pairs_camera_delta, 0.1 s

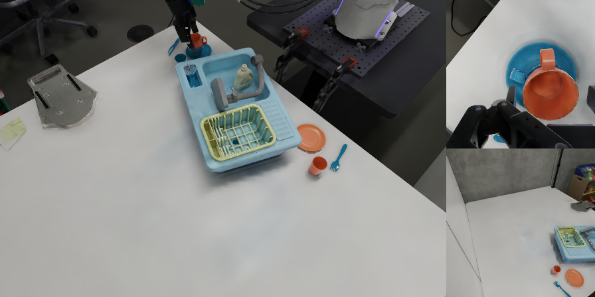R -106 -394 869, 24 46 85, -13 89 -44, 79. Camera 657, 1 -46 -89

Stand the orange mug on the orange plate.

position x=+1 y=+2 z=+6 rotation rx=+0.3 ry=-0.7 rz=+0.3 grip=-1
